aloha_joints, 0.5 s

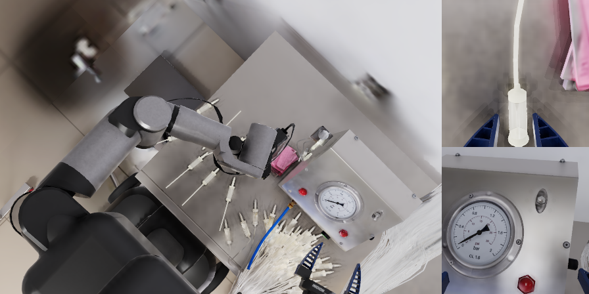R joints 29 -9 -32 -131 97 -50 34, 338 -326 210, 93 25 -28, 26 -97 -1, 102. L joints -71 22 -74 -71 -109 -73 -152, 373 -14 20, 0 -10 -99, -1 -99 10, 27. Camera 287 50 1232, 4 3 -100, 70 -71 1
[-1.244, 0.391, -1.284, -1.237, -1.905, -1.267, -2.661, 0.26, 0.505, -0.164, -0.556, -2.288, 1.688, -0.873, 0.588, 1.00]

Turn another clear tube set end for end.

[-1.311, 0.439, -1.334, -1.305, -1.851, -1.255, -1.906, 0.26, 0.505, -0.164, -0.556, -2.288, 1.688, -0.873, 0.588, 1.00]
